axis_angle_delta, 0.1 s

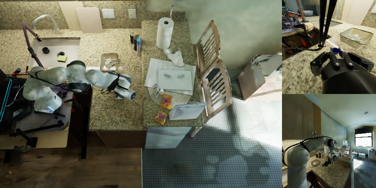R 450 203 63, -67 63 -39, 68 73 2, 30. Camera 691 -721 1641, 3 45 -89, 100 -5 1

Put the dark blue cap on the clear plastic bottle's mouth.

position: -1.4 -0.1 1.9; rotation: 0.02 0.96 -0.28 1.8; gripper: 0.0
